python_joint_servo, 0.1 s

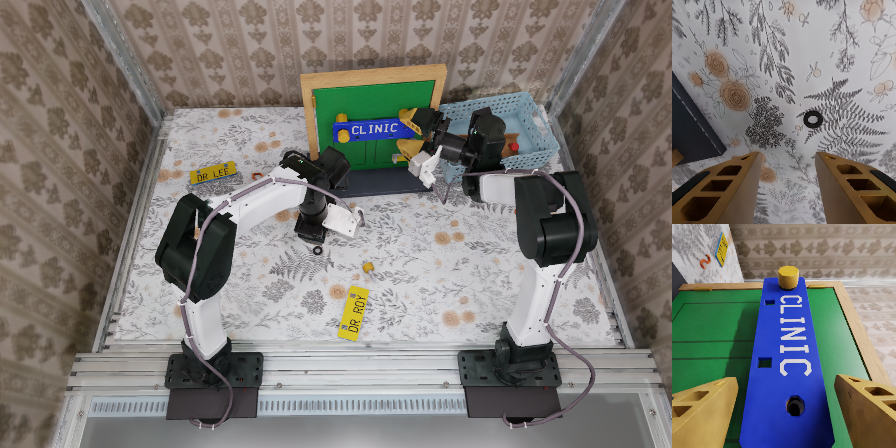R joints 7 113 62 53 -57 -89, 469 -106 218, 43 90 1, -1 0 100, 73. L joints -38 106 79 -55 -3 70, 303 87 82, 13 -5 -99, -95 28 -14, 41. Camera -181 22 950, 49 3 -87, 0 -100 -3
right.servo_j([0.130, 1.972, 1.075, 0.922, -0.998, -1.560])
right.gripper.move(0.073)
left.servo_j([-0.663, 1.857, 1.386, -0.958, -0.044, 1.216])
left.gripper.move(0.041)

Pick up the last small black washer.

left.servo_j([-0.653, 1.910, 1.414, -1.056, -0.004, 1.207])
left.gripper.move(0.042)
